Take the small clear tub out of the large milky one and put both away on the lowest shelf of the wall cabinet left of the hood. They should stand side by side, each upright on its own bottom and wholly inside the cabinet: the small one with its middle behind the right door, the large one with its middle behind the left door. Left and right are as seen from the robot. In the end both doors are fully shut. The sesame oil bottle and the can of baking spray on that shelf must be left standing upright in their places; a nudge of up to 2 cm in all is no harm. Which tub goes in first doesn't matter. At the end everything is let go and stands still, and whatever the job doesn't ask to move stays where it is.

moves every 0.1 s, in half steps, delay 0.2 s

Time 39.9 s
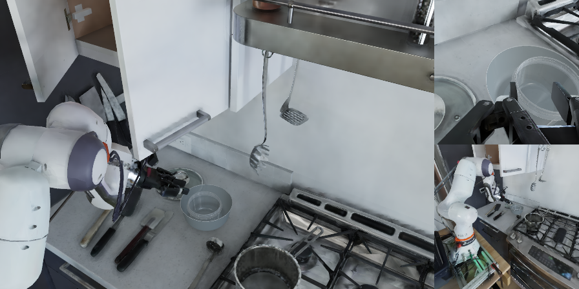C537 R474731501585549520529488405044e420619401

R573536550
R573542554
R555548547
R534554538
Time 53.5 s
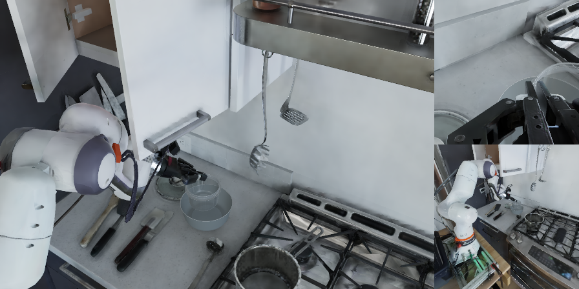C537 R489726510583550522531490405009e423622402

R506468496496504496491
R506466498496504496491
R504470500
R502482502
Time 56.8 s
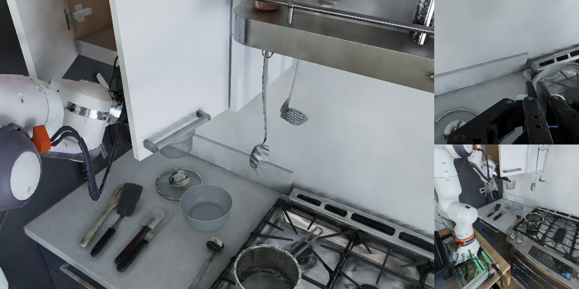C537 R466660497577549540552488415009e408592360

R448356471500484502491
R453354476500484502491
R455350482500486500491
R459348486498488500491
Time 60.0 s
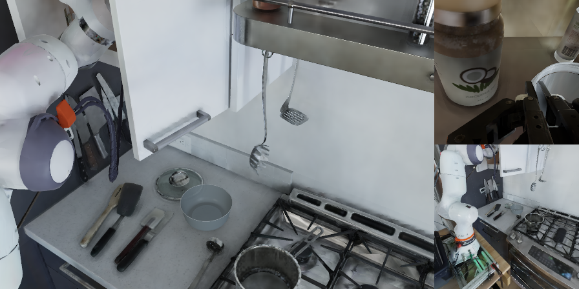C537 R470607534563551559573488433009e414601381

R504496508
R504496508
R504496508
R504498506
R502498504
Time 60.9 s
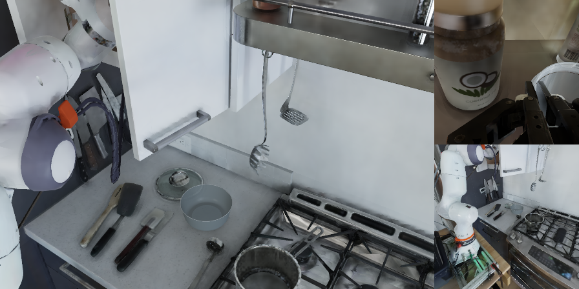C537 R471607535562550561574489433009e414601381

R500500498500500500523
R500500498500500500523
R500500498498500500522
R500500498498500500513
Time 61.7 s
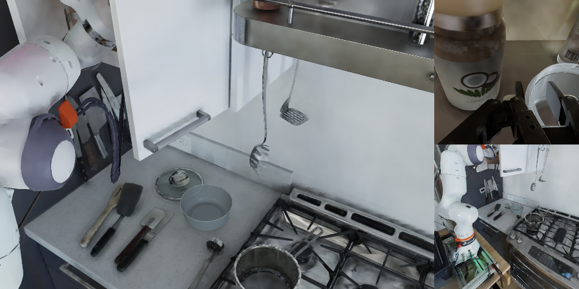C537 R471607535562550561574489434032e414601381

hold
hold
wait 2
R494480492
R487460489
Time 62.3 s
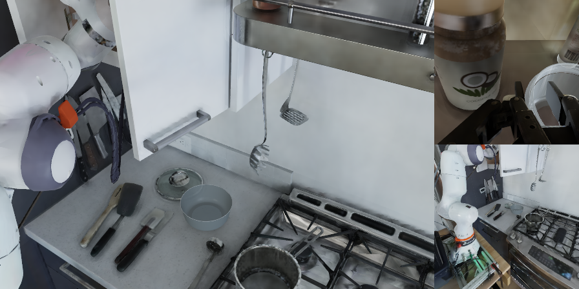C537 R471607535562550561574489434032e414601381

R466454470
R445458451
R429466438
R426480420
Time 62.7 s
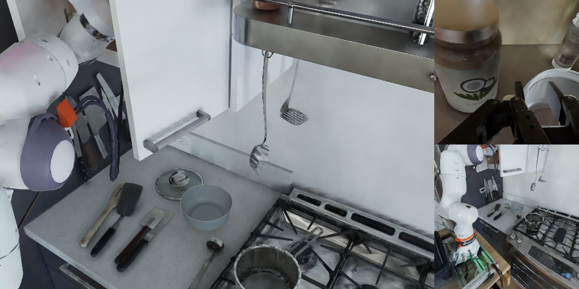C537 R470602533562550561574489433032e413600380

R429494406
R436504395
R451510408
R455516404
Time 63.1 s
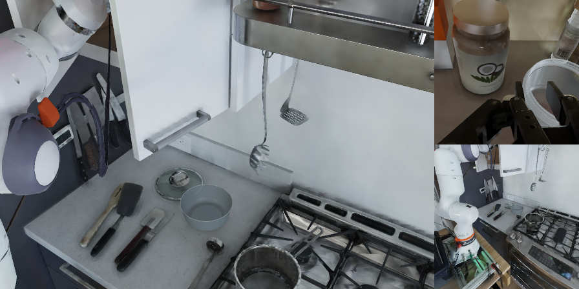C537 R460597526561551561575488435032e410596372

R457520400504506498500
R454522392504506498500
R461520406
R463532406504506500500
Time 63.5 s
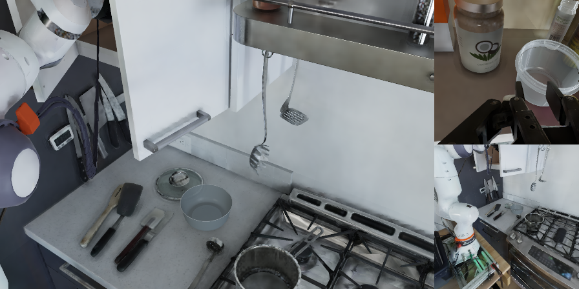C537 R454597515561551561575488435032e407592360

R467546406504506500500
R465558402504508500500
R472550417504506500500
R478562429506508500500
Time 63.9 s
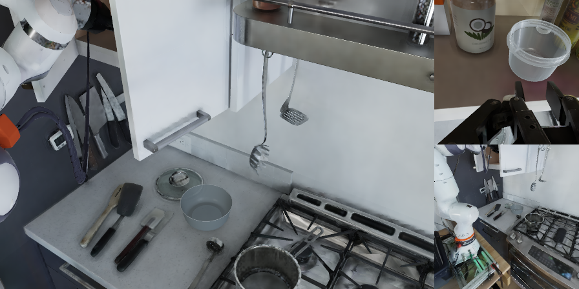C537 R449601504562552560574488434032e405589349

R485574437506508500500
R489588442506510500500
R490574454508506500500
R494574462508506500500
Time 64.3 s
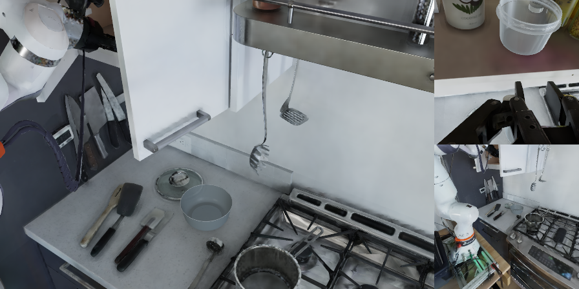C537 R447610495563553557571488431032e404589341

R498578466510506499500
R500586468510508499500
R501572474510506499500
R501574474510506501500
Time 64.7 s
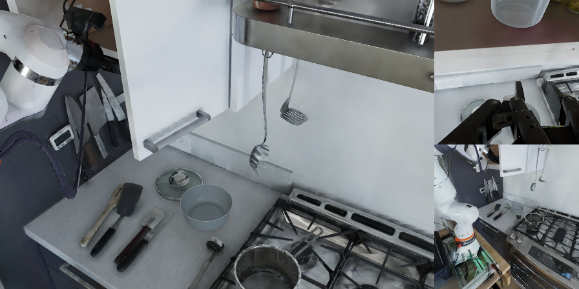C537 R447622491565554554569488428032e403589337

R503576474510508501500
R505584472510508499500
R501570476510506499500
R501574480510508499500
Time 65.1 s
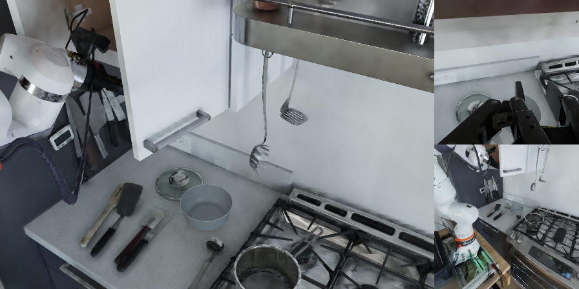C537 R448634488567554551565490425032e402589337

R503576482512510501500
R507586484512512501500
R505574488512508501500
R508578492512510501500
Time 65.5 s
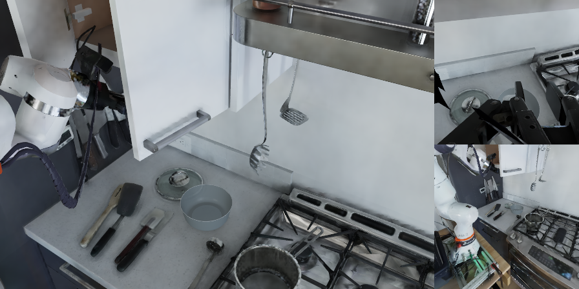C537 R449645484570554547561491421032e402589338

R510582493512512501500
R512590493512514501500
R510576493510512499500
R512578495512514499500
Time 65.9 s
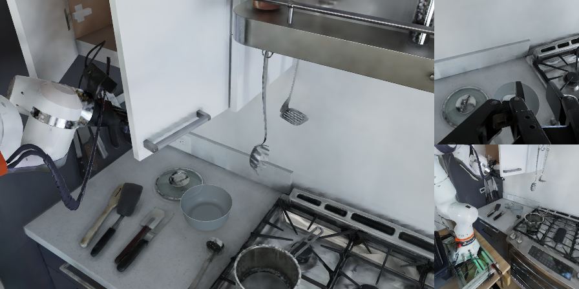C537 R452657482572553544555493417032e402589341

R516580495512518499500
R520588493514520499500
R516574495512516497500
R518576499512518497506
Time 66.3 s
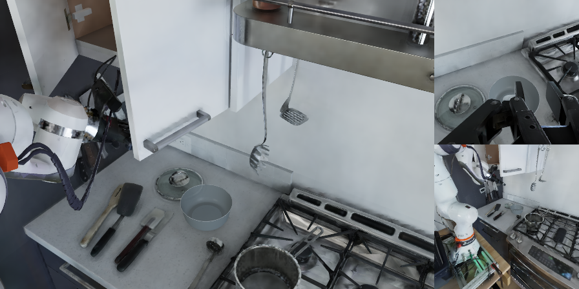C537 R454669481575553539548496412032e403589347

R520578499514520497506
R524584501516524499500
R520568507514518499500
R523570513514520497500
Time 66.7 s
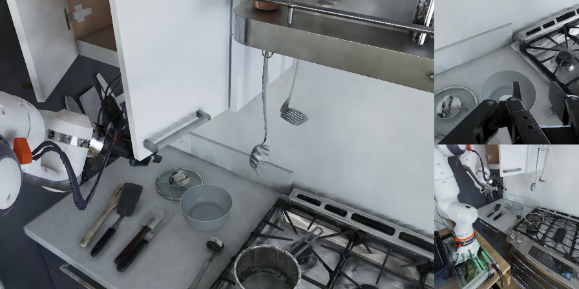C537 R458681479579552532538499408038e405590354

R527572515516522497500
R529580517518526497500
R523568519516520497500
R525572521516522497506
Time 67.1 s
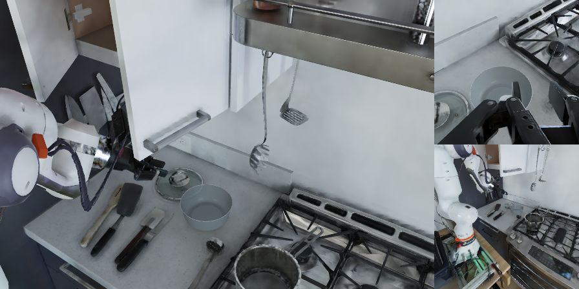C537 R462692477582552524527502404038e408593363

R527576521518524497506
R531582520520526497505
R525570521518522497500
R529574521516522495500
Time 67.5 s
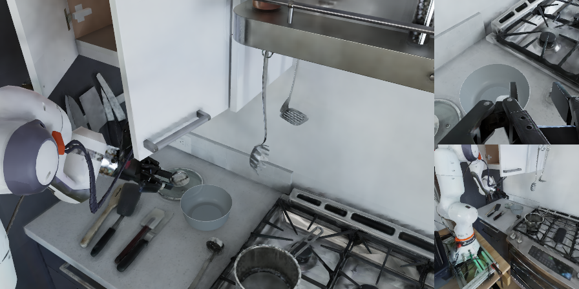C537 R466704477585551515513506401044e410597374

R531576520518524495500
R533582518518526497500
R527572519516522497500e528552567
R523566517514520497506e525550559
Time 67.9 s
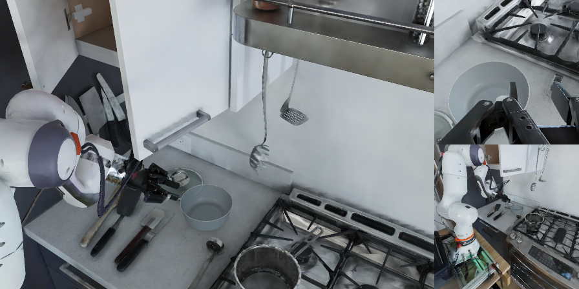C537 R470715478586550506501511401044e413603384

R519556515514518497506
R515548515514518499500
R511542513514516499500
R507536512512514499500
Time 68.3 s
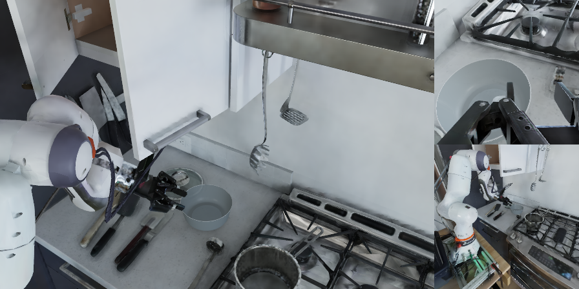C537 R475725478587549499491514401050e417610392

R505530510512510499500
R504526508510508499500
R504522508510508499500
R504520506510508497500
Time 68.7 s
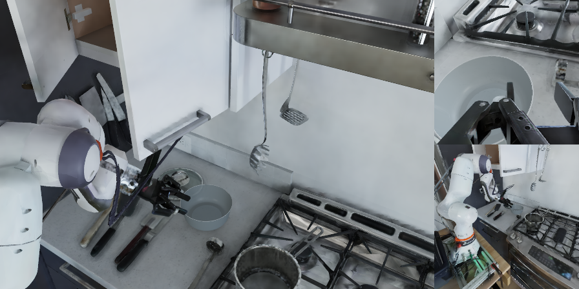C537 R476730479587549495485517403050e418614397

R504520506510508497500
R502518506510508497500
R500512506508506500500
R500506506508504500500
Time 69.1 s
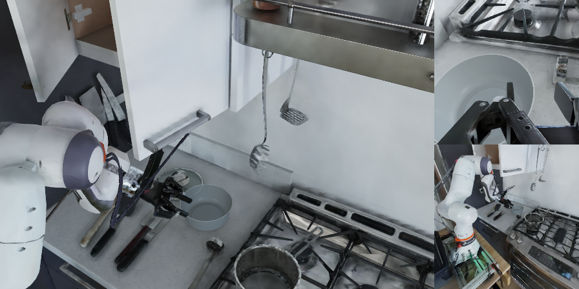C537 R477733479587549493482518403050e419616399

R498502504508502498500
R498500504508502498500
R498502502508502498500
R498502502506500498500
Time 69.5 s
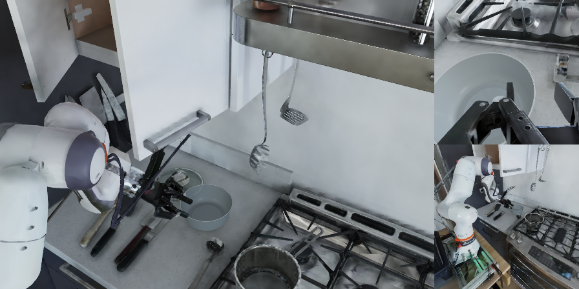C537 R478734479587549492480518404050e419617399

R498500504
R498500504
R498498504
R500498504
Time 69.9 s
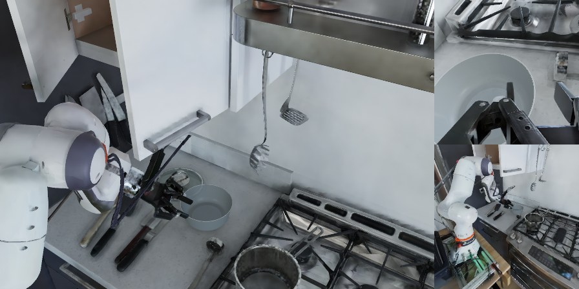C537 R477734479587549492479521404050e419617400

hold
hold
hold
hold
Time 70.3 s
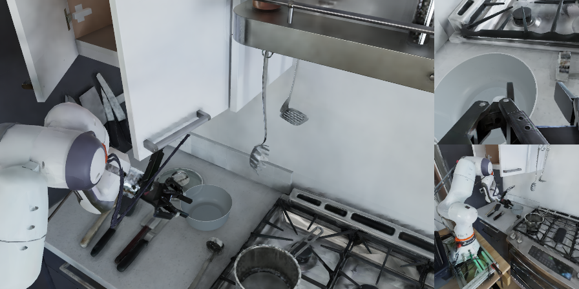C537 R477734480587549493480522404050e419617400

hold
R518506491
R535512486
R551516481
R559522481
R559524483
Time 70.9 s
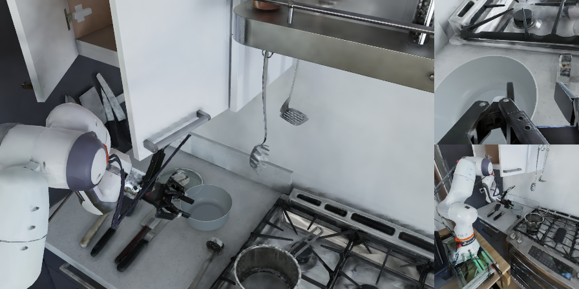C537 R480734479588548493480521404050e420618400

R557526483
R540532490
R520536497
R506540504
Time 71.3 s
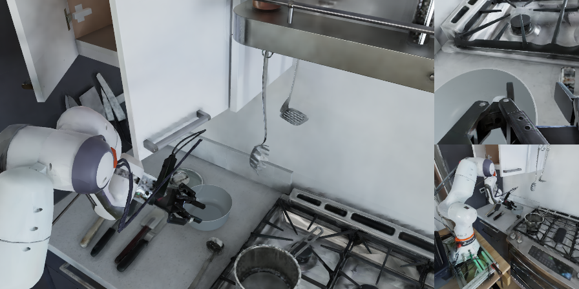C537 R489737476588547492480521404050e423619400

R498540506
R501540510
R503540514
R503536516
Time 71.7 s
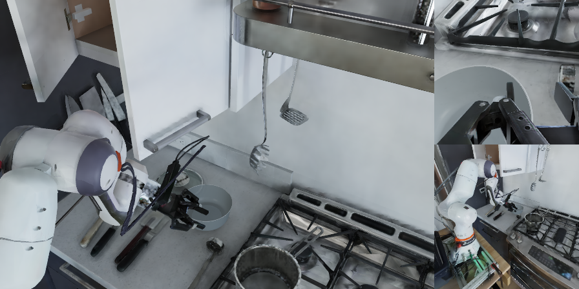C537 R490742474588547492480521404050e425621401

R503532518
R505524518
R505518518
R505514516
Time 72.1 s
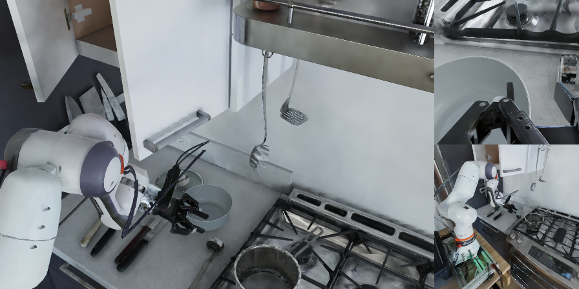C537 R490746474588547492480521404050e426624403

R503510514
R503508514502498504460
R503506512502498504460
R503504512502498504460
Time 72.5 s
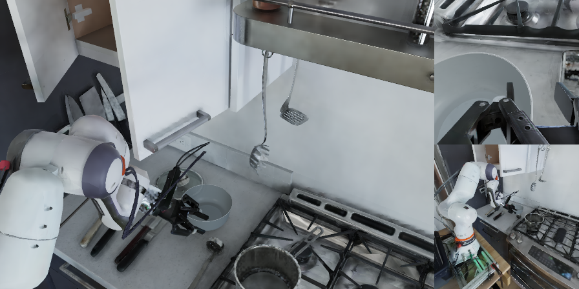C537 R490748475588548492480521404049e426625404

R502504508502498502463
R502502506500500502474
R500502504500500500484
R498502500498500500493
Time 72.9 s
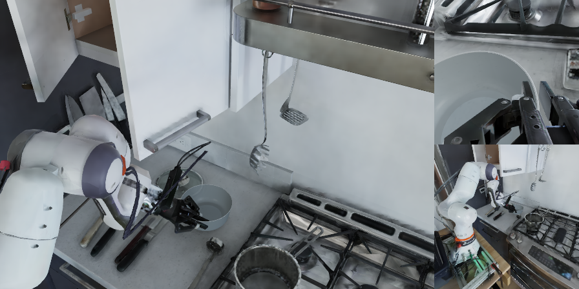C537 R491748476587549493480522404012e426625404

R498504498498500500493
R498504498498500500493
R498504498
R498504498
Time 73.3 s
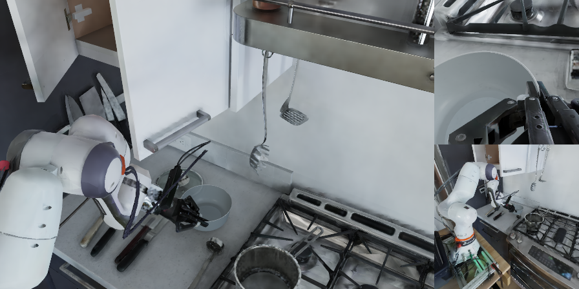C537 R491748477587548493481522404007e425625404

R498504498
R498504498
R498490498
R496478500
R490452499
R486426499
R482400495
R480382491
R483402483
R489428477
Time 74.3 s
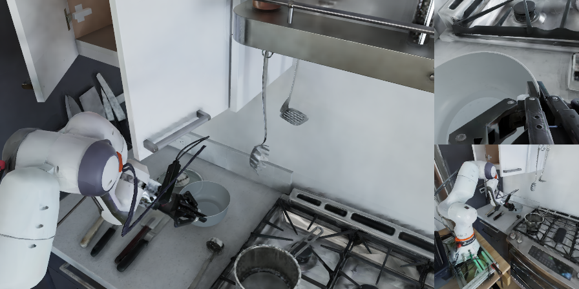C537 R489743479587549494481522404007e424623403

R493454472
R497470472
R497474476
R497472478
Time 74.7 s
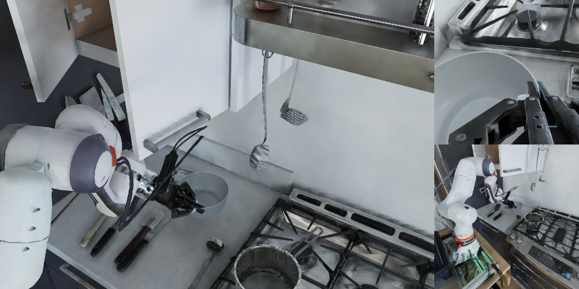C537 R488735480587549495481522404007e423618399

R497472484
R497478488
R500486492
R502496496
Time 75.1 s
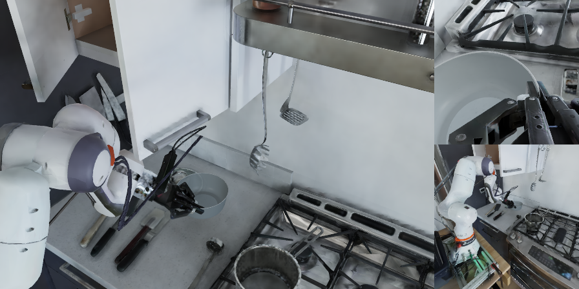C537 R487733477587548493481521404007e422616398

R504502498
R502506502
R502506504
R500506504
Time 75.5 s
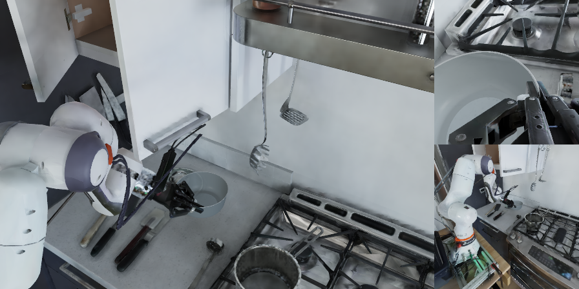C537 R487731476587548493481521404007e422615397

R500506506
R500506506
R500506504
R502506504
R502504504
R502504506
R502502506
R502502506
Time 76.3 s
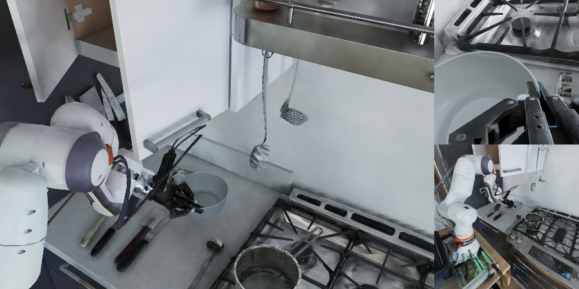C537 R487732476587549493480521404007e422615397

R502500506
R502500504
hold
hold
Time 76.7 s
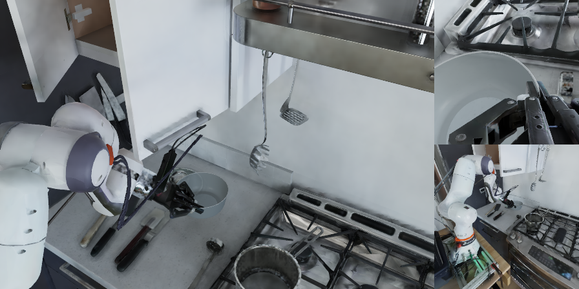C537 R487732476587549493480521404007e422615397

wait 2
R478458497500488500493
R456416494500478500493
R437376487500466500493
R425348476502460500493
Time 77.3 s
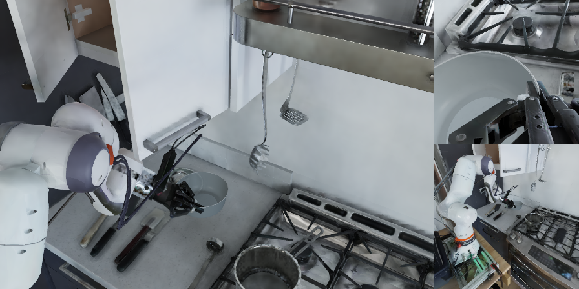C537 R487731477587549494482521404007e422614396

R420336464502458500493
R440378459500468500493
R442384455500468498493
R440384459498466498493
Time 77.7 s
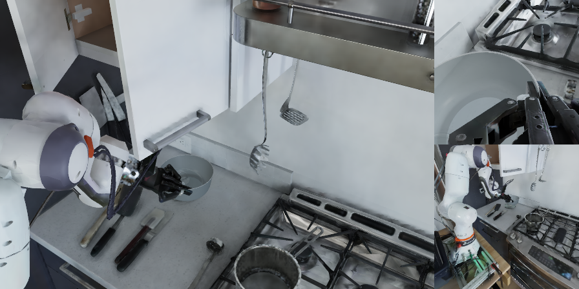C537 R477712479586550509498522402007e417603383

R434372463498462498493
R430354466500460498493
R430346464500460498493
R432344460500464498493
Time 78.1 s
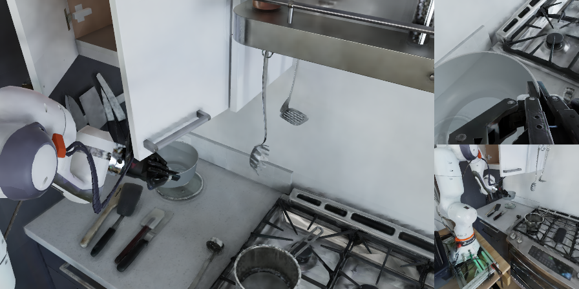C537 R469696478584550523514521403007e410594367

R434348459500466500493
R436350463500468500493
R438352467500468502493
R445354475500470502494
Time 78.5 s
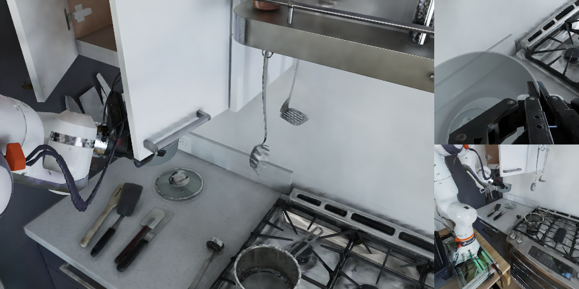C537 R460672477579548538532521408007e403589347

R449356481500470502493
R455358490500472502494
R460358500498472504494
R465356512498472504494
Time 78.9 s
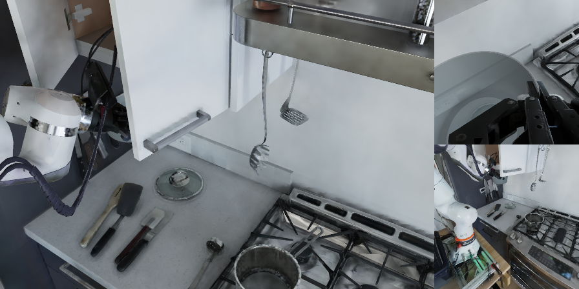C537 R453649476572548550546521414007e399589331

R469356522500472504494
R472358532500472504494
R474360539500472504494
R473372567500472504494
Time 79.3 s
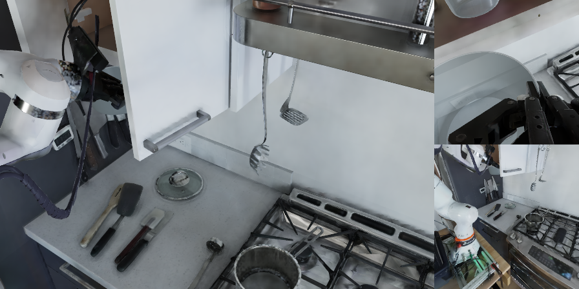C537 R448626478565548559557521420007e400591323

R475386593498472504494
R478426611498476504494
R482462623498478504494
R487488627498482502494
